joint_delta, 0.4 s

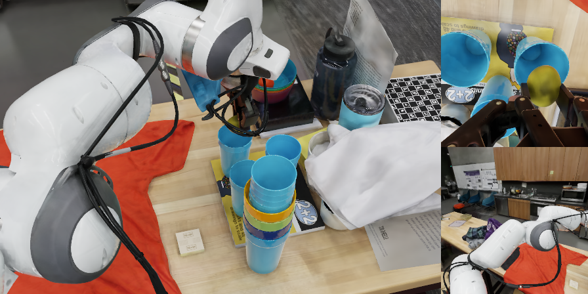R joints -29 54 -24 -54 18 111 39, 534 595 180, 7 2 -100, -4 100 2, 35. Camera 284 -121 983, 18 62 -76, 96 -28 0

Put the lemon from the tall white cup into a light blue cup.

R506485505479509498513465
